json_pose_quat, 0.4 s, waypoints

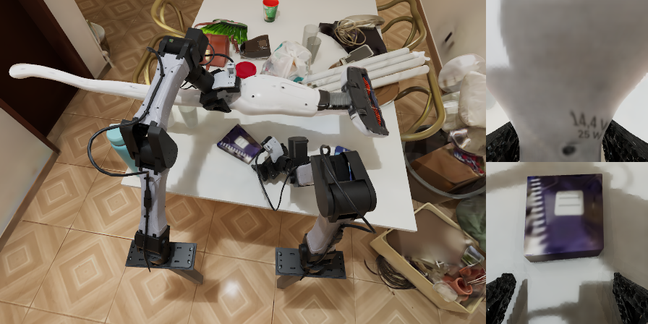R 348 -78 26, 51 63 -58, 77 -64 -1, 94. L 436 43 232, 11 -59 -80, -98 5 -17, 68. Camera -138 -39 838, 50 3 -86, 5 -100 -1
{"right": {"position": [0.348, -0.078, 0.026], "rotation": [0.200, -0.805, -0.376, -0.413], "gripper": 0.094}, "left": {"position": [0.436, 0.043, 0.232], "rotation": [0.165, 0.635, -0.706, 0.267], "gripper": 0.068}}

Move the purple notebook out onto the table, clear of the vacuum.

{"right": {"position": [0.377, -0.044, 0.017], "rotation": [0.202, -0.802, -0.379, -0.415]}, "left": {"position": [0.432, 0.035, 0.237], "rotation": [0.192, 0.623, -0.704, 0.281], "gripper": 0.027}}
